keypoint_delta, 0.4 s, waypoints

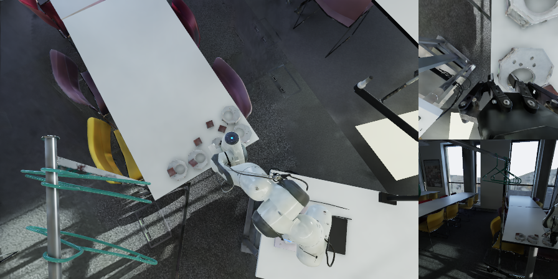R 108 1415 293, 0 100 0, -51 0 86, 46. Camera 1442, 0 97 26, 100 0 0

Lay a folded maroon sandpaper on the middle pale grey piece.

R493464502504500497497499503
